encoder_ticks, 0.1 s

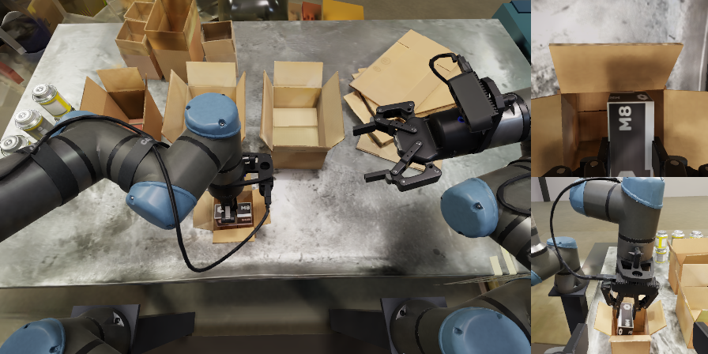R joints -72 -69 -136 -32 154 -55, 301 -173 348, -5 94 -34, 100 5 0, 87. L joints -119 -87 -120 -70 87 59, 276 62 137, -14 -1 -99, -99 -4 14, 37. Camera 72 -7 749, 43 -2 -90, -2 -100 1
1231,1258,498,1679,3804,1423,87,698,1056,688,1252,3040,2716,37

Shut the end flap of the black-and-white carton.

1231,1258,498,1679,3804,1423,88,699,1041,671,1281,3040,2716,23
